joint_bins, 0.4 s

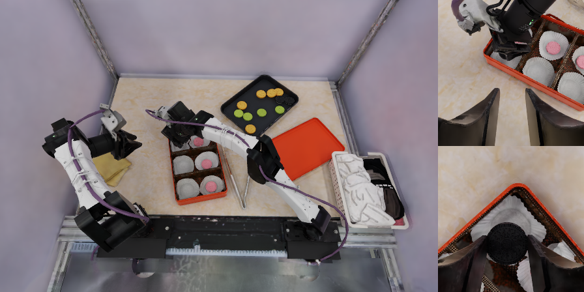R joints 55 151 141 -42 -3 -6, 355 212 60, 29 55 -79, 88 -48 -1, 45. L joints 39 68 65 -81 68 84, 236 313 253, 62 -69 -39, -75 -67 -1, 29. Camera -149 42 932, 48 0 -88, 2 -100 1

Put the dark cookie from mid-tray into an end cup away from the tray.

128 132 134 124 129 128 104 128 128 128 128 128 128 91
